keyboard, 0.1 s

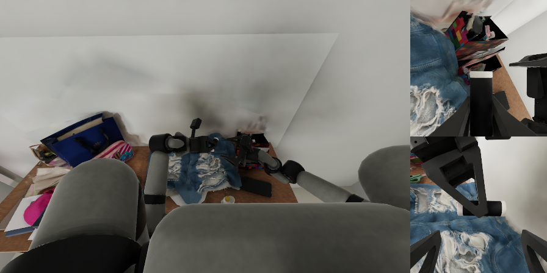R 89 481 394, -88 17 43, 37 -31 88, 81. L 34 487 416, 79 47 40, 62 -65 -45, 20. Base. Camera 679, 0 72 69, 100 1 0

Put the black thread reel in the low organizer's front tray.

L> d3 s1 e1 x20
